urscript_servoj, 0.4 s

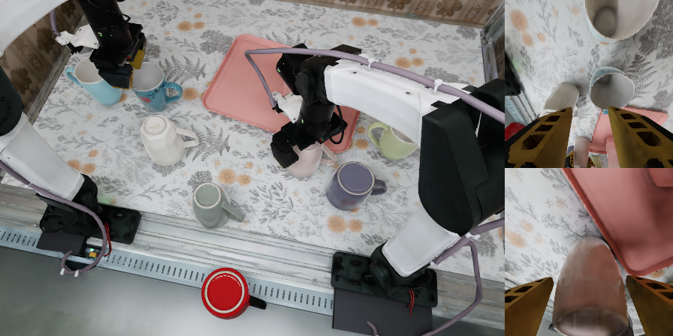R joints 38 98 67 -59 0 -7, 229 -111 67, -1 0 -100, 73 -68 -1, 92. L joints -10 94 82 -80 0 -97, 281 268 154, -3 0 -100, 100 1 -3, 45. Camera -119 -67 701, 40 8 -91, 20 -98 0
servoj([0.6593, 1.7159, 1.1737, -1.0221, -0.0072, -0.1224]) # right
rq_move(4) # right
servoj([-0.1763, 1.6399, 1.4354, -1.3897, 0.0001, -1.6958]) # left
rq_move(131) # left

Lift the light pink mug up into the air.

rq_move(11) # right
servoj([-0.1763, 1.6326, 1.4354, -1.3897, 0.0043, -1.6958]) # left
rq_move(130) # left
